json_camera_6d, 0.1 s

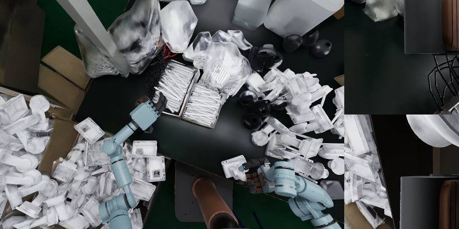R 339 296 918, -97 2 23, -14 -81 -56, 77, tips -71 -62 115, -97 -158 118, -68 -159 116, -14 -81 62, 5 -92 53. L -126 -34 973, -41 -33 85, 52 -85 -7, 129, tips -80 53 119, -112 200 97, -84 207 96, -12 82 61, 8 92 53. Camera 1082, 0 -7 -100
{"right": {"position": [0.339, 0.296, 0.918], "rotation": [-0.174, 0.581, -0.795, -0.145, -0.814, -0.563], "gripper": 0.077, "thumb": [-0.071, -0.062, 0.115], "index": [-0.097, -0.158, 0.118], "middle": [-0.068, -0.159, 0.116], "ring": [-0.014, -0.081, 0.062], "little": [0.005, -0.092, 0.053]}, "left": {"position": [-0.126, -0.034, 0.973], "rotation": [-0.746, -0.412, -0.523, 0.521, -0.850, -0.075], "gripper": 0.129, "thumb": [-0.080, 0.053, 0.119], "index": [-0.112, 0.200, 0.097], "middle": [-0.084, 0.207, 0.096], "ring": [-0.012, 0.082, 0.061], "little": [0.008, 0.092, 0.053]}}

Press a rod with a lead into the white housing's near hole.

{"right": {"position": [0.339, 0.296, 0.918], "rotation": [-0.173, 0.581, -0.795, -0.145, -0.814, -0.563], "gripper": 0.075, "thumb": [-0.071, -0.062, 0.115], "index": [-0.097, -0.158, 0.118], "middle": [-0.068, -0.160, 0.116], "ring": [-0.014, -0.081, 0.062], "little": [0.005, -0.092, 0.053]}, "left": {"position": [-0.126, -0.031, 0.974], "rotation": [-0.742, -0.412, -0.529, 0.520, -0.851, -0.066], "gripper": 0.130, "thumb": [-0.080, 0.053, 0.119], "index": [-0.112, 0.200, 0.097], "middle": [-0.084, 0.207, 0.096], "ring": [-0.012, 0.082, 0.061], "little": [0.008, 0.092, 0.054]}}
